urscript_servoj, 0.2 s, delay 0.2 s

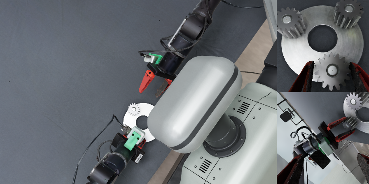R joints 10 126 -36 -37 -29 131, 243 -41 168, 1 88 -47, -60 -37 -71, 68. L joints 4 127 -40 45 46 4, 203 93 30, -1 -67 -74, -100 2 0, 45. Camera 166 137 1205, 10 -14 -98, -81 -59 0
servoj([0.1687, 2.2022, -0.6248, -0.6519, -0.4994, 2.2869]) # right
rq_move(69) # right
servoj([0.0761, 2.2164, -0.7035, 0.7788, 0.8027, 0.0648]) # left
rq_move(132) # left

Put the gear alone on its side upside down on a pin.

rq_move(68) # right
servoj([0.0778, 2.2119, -0.7022, 0.7794, 0.7997, 0.0690]) # left
rq_move(67) # left
